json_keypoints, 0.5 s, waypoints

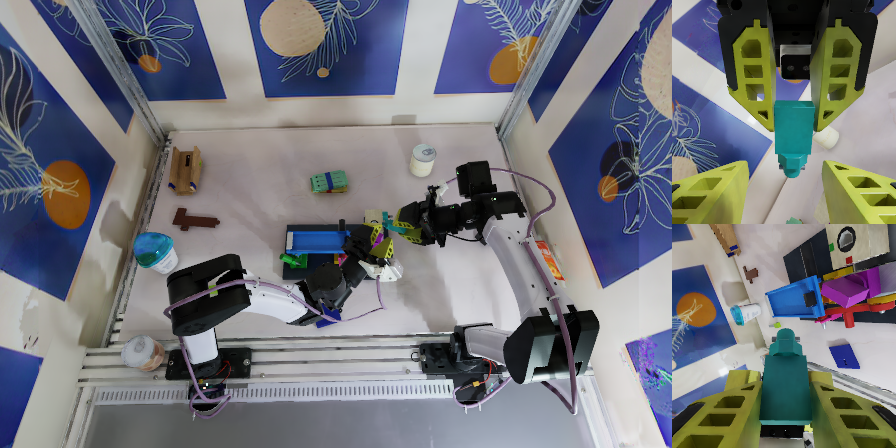R 241 -152 229, 18 81 -55, -31 -49 -82, 25. L 232 -114 216, 75 -65 11, -31 -50 -81, 44. Camera -169 -15 949, 51 1 -86, -2 -100 -2
{"right": {"points": [220.3, -249.3, 295.1, 248.3, -140.6, 247.0, 234.3, -162.8, 210.0]}, "left": {"points": [141.7, -36.3, 203.2, 221.8, -130.3, 190.4, 241.9, -98.5, 242.1]}}

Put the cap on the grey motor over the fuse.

{"right": {"points": [220.4, -249.2, 295.2, 244.4, -146.8, 236.6, 238.2, -156.6, 220.3]}, "left": {"points": [129.6, -23.2, 192.9, 210.3, -116.6, 177.9, 230.7, -84.9, 230.6]}}
